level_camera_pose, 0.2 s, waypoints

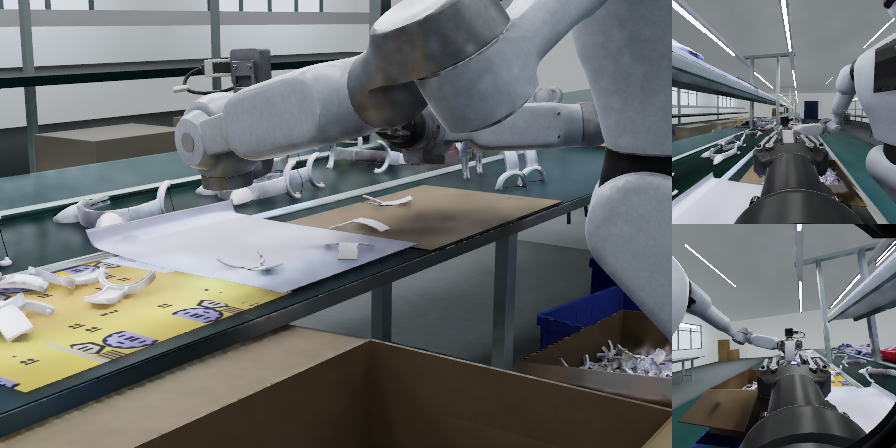R 22 133 1318, -46 -16 -87, -89 7 46, 46. L 12 103 1305, 48 -8 88, 88 -5 -48, 26. Camera 323, 0 21 98, 100 0 0
R506533580454484413411507546046 L503526576548492588588495452026

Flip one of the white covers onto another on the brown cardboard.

R504533577455483412411507544045 L503526576548492588588495452015
